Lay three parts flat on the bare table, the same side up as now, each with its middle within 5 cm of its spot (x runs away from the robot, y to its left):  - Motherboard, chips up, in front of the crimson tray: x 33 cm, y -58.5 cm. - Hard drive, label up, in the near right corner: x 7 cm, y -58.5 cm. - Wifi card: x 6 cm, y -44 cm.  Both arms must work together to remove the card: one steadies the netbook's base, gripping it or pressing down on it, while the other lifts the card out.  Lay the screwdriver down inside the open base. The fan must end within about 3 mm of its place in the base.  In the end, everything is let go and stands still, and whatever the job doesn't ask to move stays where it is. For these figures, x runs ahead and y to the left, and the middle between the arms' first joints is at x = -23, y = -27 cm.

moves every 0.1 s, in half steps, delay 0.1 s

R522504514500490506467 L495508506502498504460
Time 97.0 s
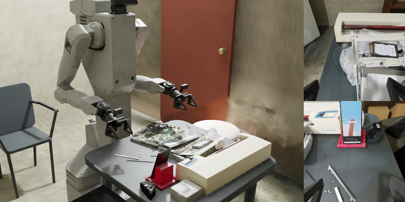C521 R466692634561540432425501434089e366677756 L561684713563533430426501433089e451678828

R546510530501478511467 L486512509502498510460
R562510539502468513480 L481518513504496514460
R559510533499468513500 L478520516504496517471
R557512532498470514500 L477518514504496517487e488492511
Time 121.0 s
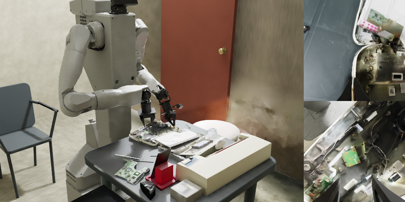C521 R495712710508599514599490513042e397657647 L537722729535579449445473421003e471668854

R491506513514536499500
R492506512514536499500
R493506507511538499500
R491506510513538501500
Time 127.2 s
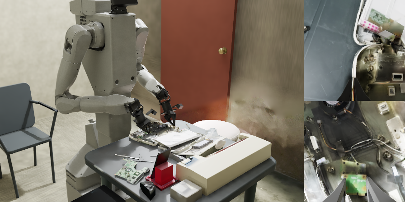C521 R495725713538590523551500414027e371683733 L537722729535579449446473421003e471668854

R501490496
R500474494
R498454493
R496438489e503500503
R500428482e504502498
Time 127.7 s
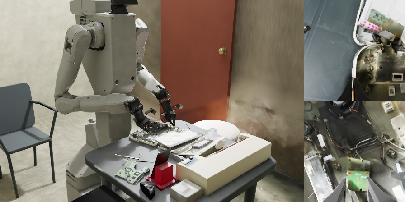C521 R493722714535591523551502414027e371683732 L537722729535579449446473421003e471668854

R502430483
R504454490
R507476493
R505488491
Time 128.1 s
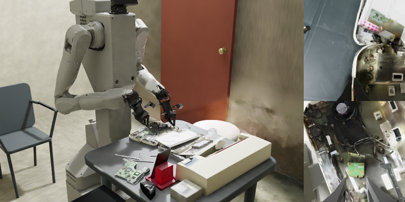C521 R492713713536590523551501414027e371683732 L537722729535579449446473421003e471668854

R505490494
R505490494
R505488494
R504490496
R503494497
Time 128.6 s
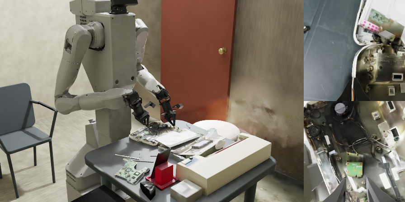C521 R493712712537590522550501414027e371683731 L537722729535579449446473421003e471668854

R501496499
hold
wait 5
R503522500503496497516
R504542501505494497516
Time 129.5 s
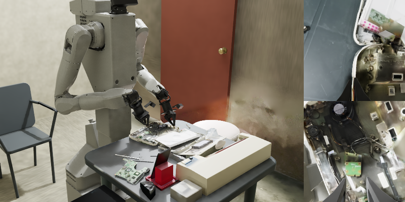C521 R493712712538590522551500414030e371683731 L537722729535579449446473421003e471668854

R500542503506494500510e513498543
R499536507e516498551
R505518518e506498524 Le501500501
R506516521
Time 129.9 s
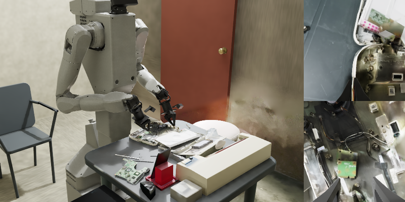C521 R494718710538590523553500415042e372683735 L537722729535579449446473421003e471668854

R502522510503498500500
R500520500e497500495 Le501500501
R499516501
R499514501
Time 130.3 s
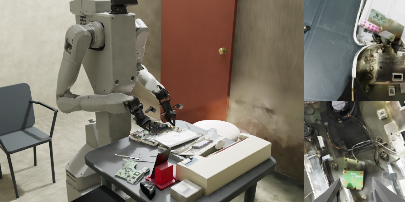C521 R495721713538589525554501416042e373683736 L537722729535579449446473421003e471668854

R500516503
R500512506e498500496 Le500500500
R500512506
R499514504
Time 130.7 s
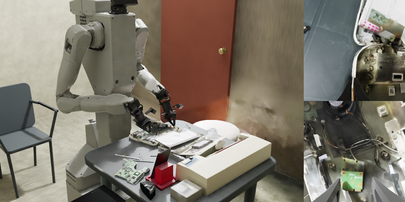C521 R495723713538589525554501416042e372683736 L537722729535579449446473421003e471668854

R499518499
R499512501
R499506501
R500504503
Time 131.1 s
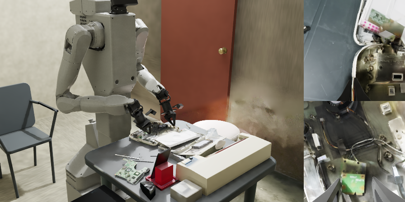C521 R495725713538589525554501416042e372683735 L537722729535579449446473421003e471668854

hold
hold
hold
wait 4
R500500500500500500484
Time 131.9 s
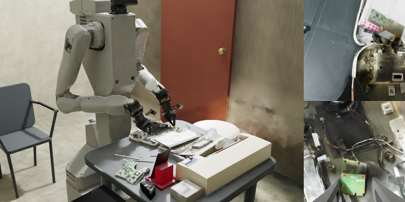C521 R495725713538589525554501416042e372683735 L537722729535579449446473421003e471668854

R499500499500500500484
R499500499500500500491
hold
hold
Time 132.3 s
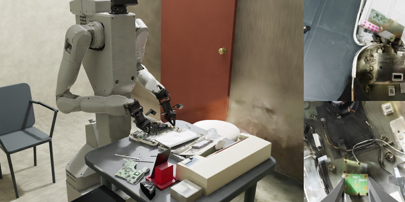C521 R495725713538589526554501416030e372683735 L537722729535579449446473421003e471668854

hold
R500500500500500500506
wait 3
R500486500
R499474499
R497458495
R494446489e505500512
R490440484e508500512
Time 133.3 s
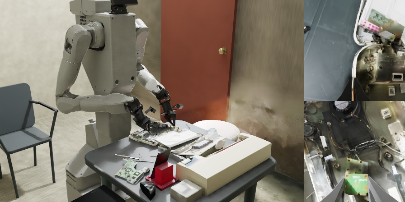C521 R494720713537589527555503416030e372683735 L537722729535579449446473421003e471668854

R493438483
R496462499
R500486500
hold
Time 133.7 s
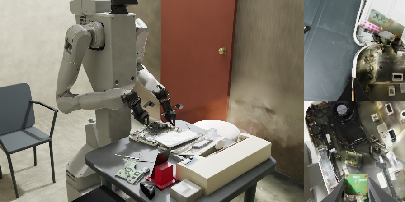C521 R492711711538589526554501416030e372683735 L537722729535579449446473421003e471668854

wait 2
R483500483500492500500
R465500467500484500500
R451502449497480500500
R450502442494482500500
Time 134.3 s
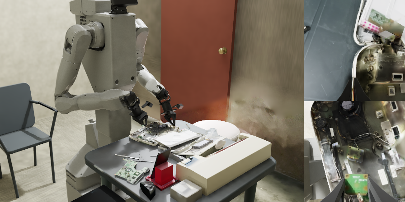C521 R488711708536588530560502420030e370683731 L537722729535579449446473421003e471668854

R450498451497480500500
R449498452499480499500e447482418
R450500448499480499500e443476407
R444502440497478500500e443472404
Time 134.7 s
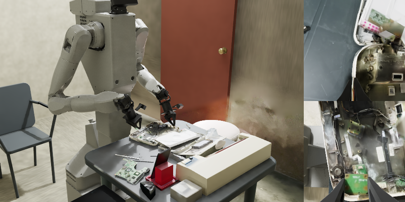C521 R479712699533588534570502428030e362681720 L537722729535579449446473421003e471668854

R444504437494478500500
R447504442494478500500
R449508452499476501500e455464421
R449510452499472501500e455456409
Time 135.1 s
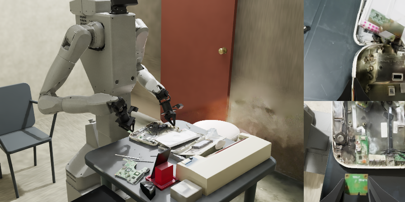C521 R469712689528589537580499440030e353676705 L537722729535579449446473421003e471668854

R445514441496474502500e452452409
R442516436496478502500
R451524449497482500500
R462530464497486500500
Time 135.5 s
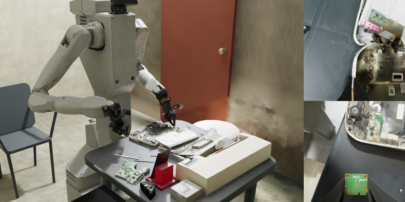C521 R458715677521589540590499456030e345668691 L537722729535579449446473421003e471668854

R476528479499490501500e480472459
R484528491e485474463
R487526488
R493522481
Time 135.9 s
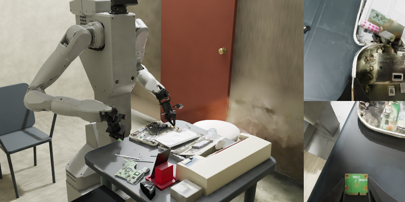C521 R455720676519589542592500460030e342664686 L537722729535579449446473421003e471668854

R497518495
R499516499
R500516500e496494489
R500516503e498494487
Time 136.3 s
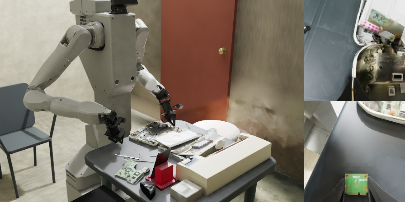C521 R455724674520589541591499459030e342664685 L537722729535579449446473421003e471668854

R499516501
R498512493
R500506497
hold
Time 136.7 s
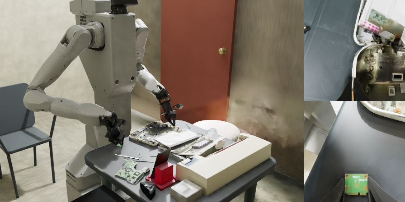C521 R455726675519589541591499460030e342664685 L537722729535579449446473421003e471668854

hold
hold
R503498500501500499514 L499500501501500499522
R503498500501500499512 L500500500501500499522
R500500500500500500508 L497500497500502500517
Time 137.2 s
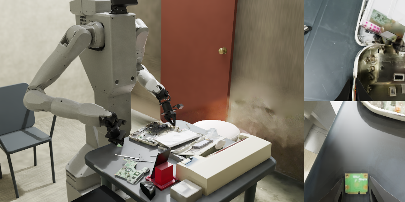C521 R455726675519589541592499460037e342664684 L538722730536579451446475420014e471668854

L488494489
L488494489
L490494491
L490498494
R504476498 L500472500
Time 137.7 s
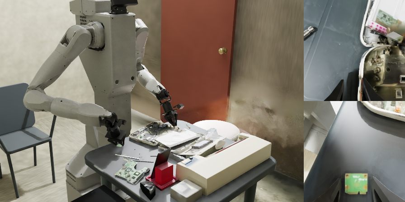C521 R455726675519589541592499460041e342663684 L539723731536579451446475420024e472668854

R507450498499502499500 L509446505
R519432493496506496500 L522448511502516494500
R523428489493508496500 L528470517506532490500
R532436491494510498500 L531488522511540488500e636444564
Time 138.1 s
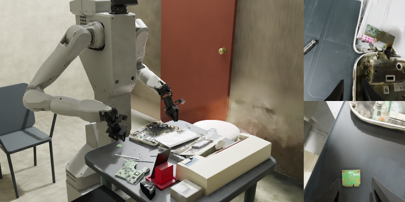C521 R457717674521590539590497457041e342663683 L540714730533579448440475424024e476666856

R540440490494510495500e517496472 L541490526510540485500e651432561
R556450488494510495536e531504468 L540494522510544485500e658422557
R563460489494508495536 L545498524510546485500e663410551
R569472489494508495523 L548502527513548485500e664402544
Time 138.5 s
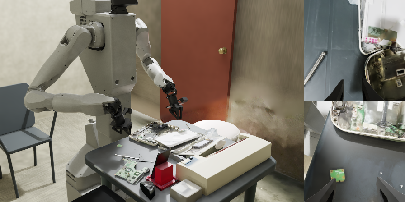C521 R465707672526590534587494451063e346663679 L546712733528579446425483436024e495658865

R576482492494508495505 L556504528512550484500e664396535
R578488499496508496500e563524483 L561506527513552482500e663390527
R578490494496510496500e563520481 L563510529513552482500e660384518
R577488488494510495500 L563510529513554482500e652384509
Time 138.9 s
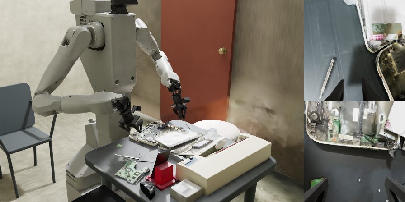C521 R478704672529591530584491447077e357668676 L551713736522580444413490452024e513647869

R579488487494510495500 L564510530513554482500e643384501
R580490494495508493500 L551508524512542487500e609410497
R578492497497508495500 L537506519509528490500e575436497
R576492495496508496500e564512487 L523502513505514494500e541464496
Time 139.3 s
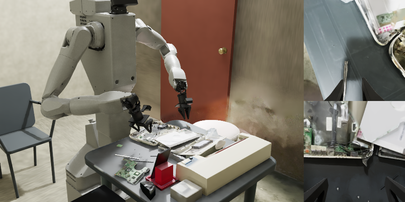C521 R494703669534591523580485441077e371672674 L559714739514582444403500475024e530634870

R578490494496508496500e566508486 L507500504
R577486491494508495500 L494504500
R579486489494510495500 L496502499
R576490495496510496500 L494502500
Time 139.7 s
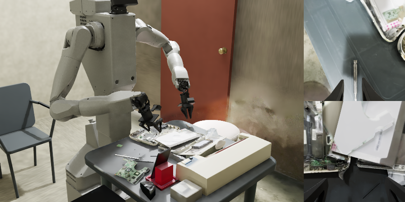C521 R508701667538591517575481437077e383674673 L561714740515582445403501476024e534630870

R578492499497508495500 L496502499
R578490497497508495500 L496502499
R576490495496508496500 L497502500
R578490497496508496500
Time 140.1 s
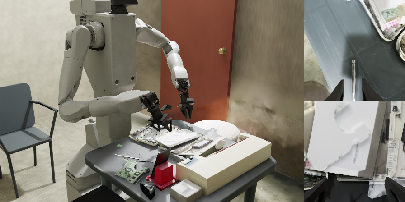C521 R521701666540591513572478434077e394675674 L560714740514582445403501476024e534631870

R578490497496508496500
R578492497496510496500
R578494497496510496500e573506529
R576496495496508496500e572506534
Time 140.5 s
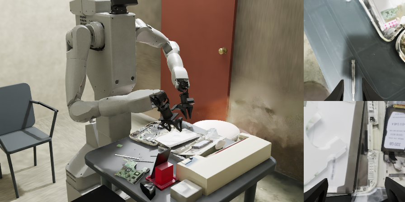C521 R535700664543590507567474430077e407676675 L560714740514582444403501476024e534631870

R577498501497508495500
R576498495497508495500
R576498492496508496500
R548498497
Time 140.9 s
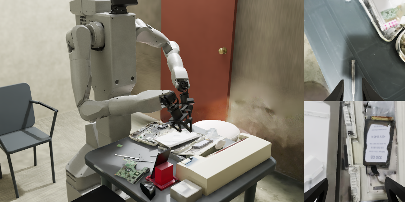C521 R549700662546589501562470427077e420676680 L560714740514582444403501476024e534631870

R543500500497504497500e543500530
R541504499497504497500e542502534
R543508500500506497500
R530504511
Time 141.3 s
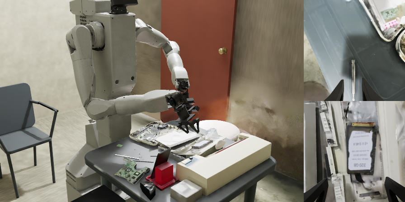C521 R557700659547588496558466426077e428675684 L560714740514582444403501476024e534631870

R524504506 Le508492499
R524500497499502499500 Le508492499
R522500496e524498518
R520498502e521500521
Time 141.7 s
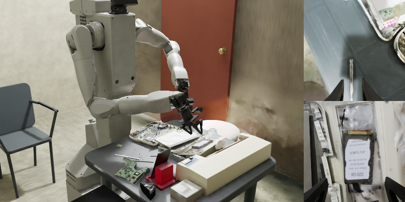C521 R562702659547588495557466425077e432675686 L559714740513582444403500477024e534630870

R520500504500502497500
R517504505
R514506502
R511504502
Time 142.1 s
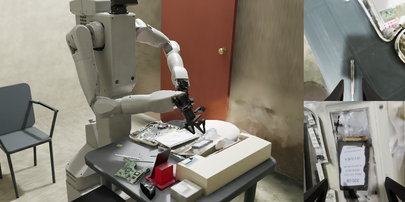C521 R565702660548587495556465425077e436674688 L560714740514582444403500477024e535630870

R509498502
R504496501
R504496501
hold
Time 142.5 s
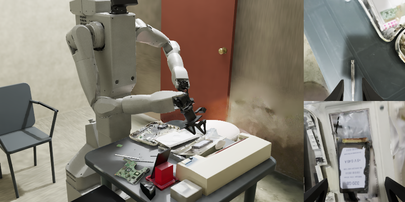C521 R566702660548588495556465425077e437674689 L560714740514582444403500477024e535630870

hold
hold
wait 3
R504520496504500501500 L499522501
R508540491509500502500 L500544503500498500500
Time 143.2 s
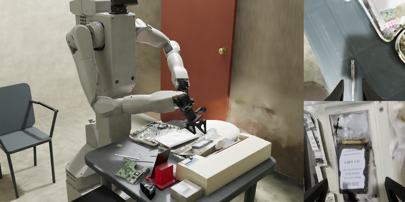C521 R567702660548587495556465425077e437674689 L560715740514582444403500477024e534630869

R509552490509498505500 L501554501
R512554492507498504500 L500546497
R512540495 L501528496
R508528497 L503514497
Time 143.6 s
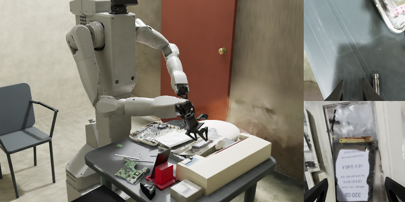C521 R569712657546589499557470424077e440673690 L560724741514582445403500475024e532635868

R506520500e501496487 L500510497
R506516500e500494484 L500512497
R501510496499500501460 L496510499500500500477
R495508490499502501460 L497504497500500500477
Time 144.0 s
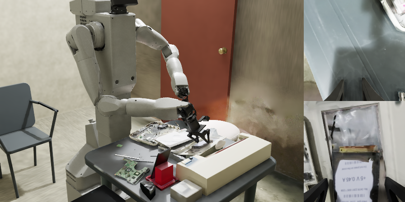C521 R571715659547588501558470424070e442672689 L561726741515582445403501475017e532636867

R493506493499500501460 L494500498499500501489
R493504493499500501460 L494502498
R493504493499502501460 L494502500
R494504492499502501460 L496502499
